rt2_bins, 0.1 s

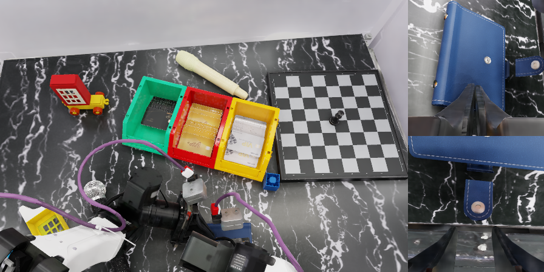R 110 -59 46, 9 1 -100, 7 -100 0, 33. L 210 -21 32, -19 -93 -31, -83 -2 55, 0. Camera 133 -8 753, 40 -2 -91, -7 -100 -1

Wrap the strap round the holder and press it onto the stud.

0 126 123 127 127 119 126 157 128 128 128 128 128 128 255
